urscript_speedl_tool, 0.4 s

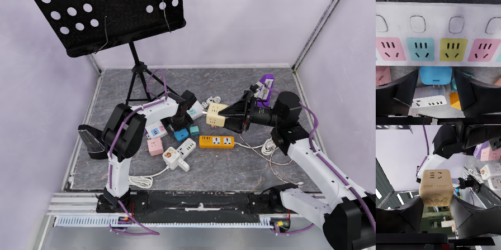R 95 540 332, -96 6 28, 4 100 -6, 57. L -64 830 435, -14 97 21, 84 0 54, 75. Camera 850, -3 87 49, 100 3 0

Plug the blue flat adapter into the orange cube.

speedl(in_tool([0.000, 0.000, 0.000, 0.00, 0.00, 0.00]), a=5) # right
rq_move(130) # right
speedl(in_tool([0.000, -0.001, 0.001, 0.01, 0.00, 0.00]), a=5) # left
rq_move(109) # left
